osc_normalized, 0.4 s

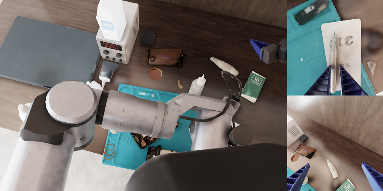R 435 -314 243, 77 24 -60, 26 -96 -5, 103. L 235 -180 22, 11 -29 -95, -68 -72 14, 18. Camera 131 32 777, 33 -4 -94, -11 -99 0

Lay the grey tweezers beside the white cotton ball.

[0.000, 0.000, 0.000, 0.000, 0.000, 0.000, -1.00, 0.000, 0.000, 0.000, 0.000, 0.000, 0.000, 1.00]
